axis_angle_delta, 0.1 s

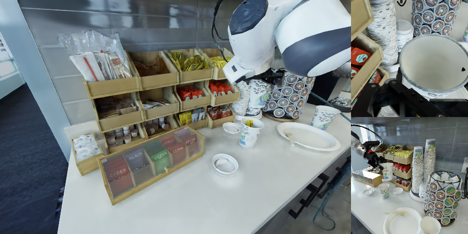R 529 -134 266, 5 -82 -57, -100 -7 1, 80. Camera 378 476 418, 63 -62 -47, -71 -71 -2

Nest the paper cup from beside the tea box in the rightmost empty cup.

position: -5.4 -7.2 -0.3; rotation: -0.04 -0.50 -0.86 3.0; gripper: 8.0
